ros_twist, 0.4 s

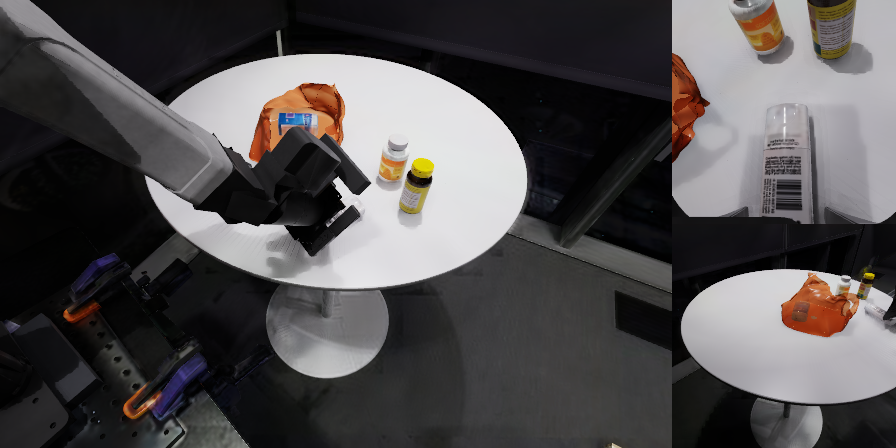R 431 -119 22, 73 1 -69, -24 -94 -26, 66. Camera 133 -361 472, 55 36 -75, 60 -80 5

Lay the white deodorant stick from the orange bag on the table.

twist: {linear: {x: -0.074, y: 0.024, z: 0.181}, angular: {x: 0.00, y: 0.00, z: 0.00}}
gripper: {position: 0.066}
